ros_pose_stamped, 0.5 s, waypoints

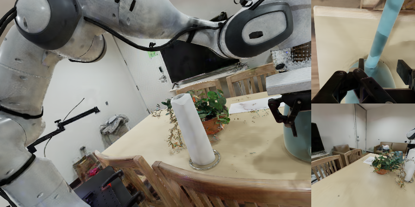R 577 -436 130, -2 1 -100, -30 95 2, 53. Camera 161 -553 418, 47 86 -21, 76 -51 -40
pose: {position: {x: 0.5773, y: -0.4357, z: 0.1298}, orientation: {x: 0.154, y: -0.988, z: -0.006, w: 0.010}}
gripper: {position: 0.0527}

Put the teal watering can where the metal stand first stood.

pose: {position: {x: 0.5787, y: -0.4391, z: 0.0839}, orientation: {x: 0.167, y: -0.986, z: 0.000, w: 0.002}}
gripper: {position: 0.0532}
